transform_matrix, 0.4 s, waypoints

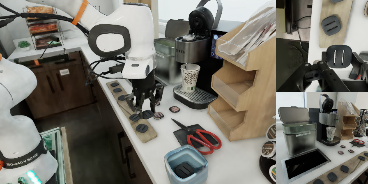R 411 -103 113, 2 -3 -100, 100 7 2, 44. Camera 206 -551 478, 32 81 -49, 91 -42 -9
matrix: -0.069 0.997 0.019 0.411 0.997 0.070 -0.026 -0.103 -0.027 0.017 -1.000 0.113; gripper: 0.044

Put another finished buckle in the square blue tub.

matrix: 0.000 1.000 -0.001 0.424 1.000 0.000 0.001 -0.287 0.001 -0.001 -1.000 0.111; gripper: 0.004
